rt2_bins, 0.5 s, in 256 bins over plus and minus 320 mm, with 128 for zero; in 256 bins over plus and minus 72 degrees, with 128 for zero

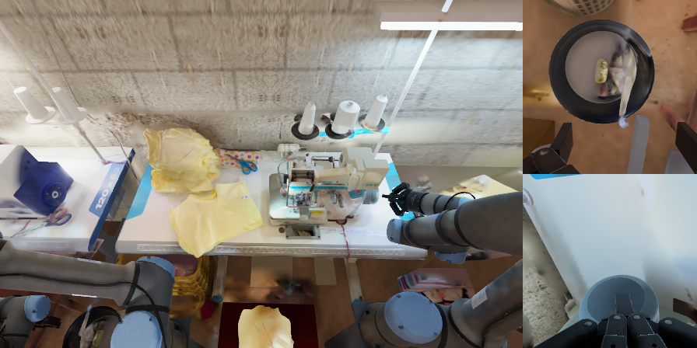R 431 -482 866, 66 33 -68, -75 27 -60, 0. L 129 879 548, -1 -1 -100, 0 100 -1, 87. Camera -110 47 1725, 63 -4 -78, -7 -100 0

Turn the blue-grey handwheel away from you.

0 128 128 128 128 128 128 255 129 131 148 129 127 129 1
